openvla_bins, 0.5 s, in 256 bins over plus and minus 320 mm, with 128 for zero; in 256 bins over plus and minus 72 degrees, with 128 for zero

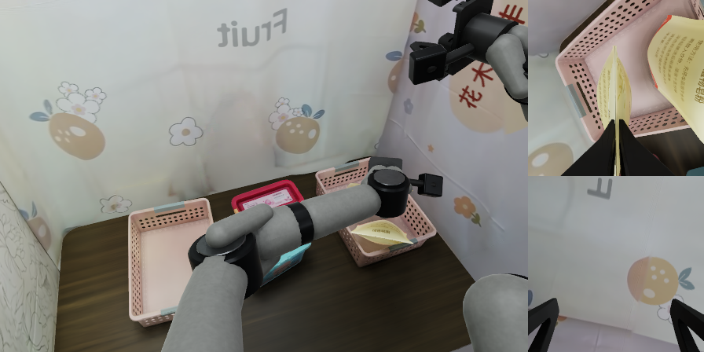R 245 -246 546, -52 -54 66, -26 -64 -73, 89. L 271 30 800, 27 21 94, -15 97 -17, 3. Camera 831, 0 -67 -75

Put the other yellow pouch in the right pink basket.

128 128 128 128 128 128 254 129 141 148 129 128 128 0
